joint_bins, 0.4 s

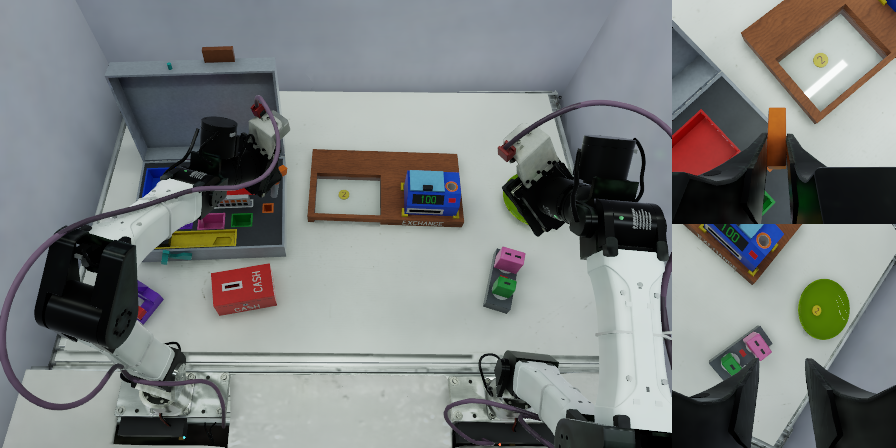R joints -6 58 70 -58 -16 -44, 263 -309 296, 69 20 -69, 57 -75 35, 36. L joints -16 90 58 -3 21 13, 403 134 169, 63 -55 -55, -65 -76 1, 14. Camera -166 6 976, 49 0 -87, 1 -100 0

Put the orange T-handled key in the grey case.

128 128 128 128 128 128 108 131 127 113 141 126 128 0
